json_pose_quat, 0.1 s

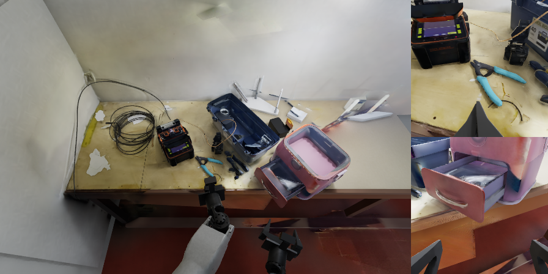R 335 -219 97, 88 -40 -26, -41 -91 1, 90. L 518 60 103, 91 21 -34, 23 -97 0, 0. Base. Head 0 54. Camera 162 60 913, 59 1 -81, 0 -100 -1
{"right": {"position": [0.335, -0.219, 0.097], "rotation": [0.131, 0.776, -0.166, 0.594], "gripper": 0.090}, "left": {"position": [0.518, 0.060, 0.103], "rotation": [0.063, -0.814, -0.095, -0.569], "gripper": 0.000}, "base": [0.000, 0.000, 0.000], "head": [0.000, 0.946]}

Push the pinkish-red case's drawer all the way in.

{"right": {"rotation": [0.131, 0.777, -0.166, 0.593], "gripper": 0.089}, "left": {"rotation": [0.063, -0.814, -0.094, -0.569]}, "base": [0.007, 0.007, 0.000]}
